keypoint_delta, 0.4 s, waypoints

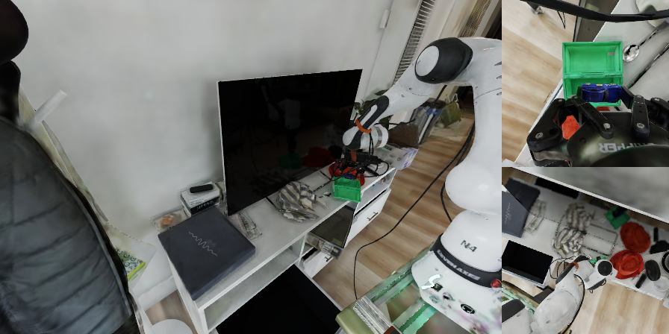R 544 607 915, 3 100 2, -95 2 32, 67. Camera 1222, 1 52 85, 100 -2 0

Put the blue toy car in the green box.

R516512517458502509532499483
